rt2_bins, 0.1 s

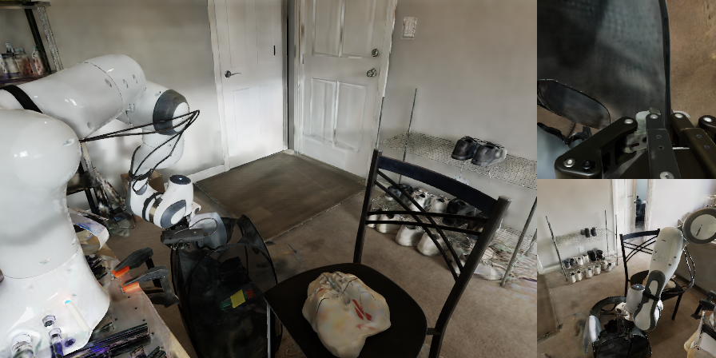R 386 409 -214, -5 25 -97, -91 39 15, 6. Camera 8 -570 567, 59 67 -44, 74 -67 -3

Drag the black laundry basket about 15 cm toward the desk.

0 128 128 128 128 128 128 254
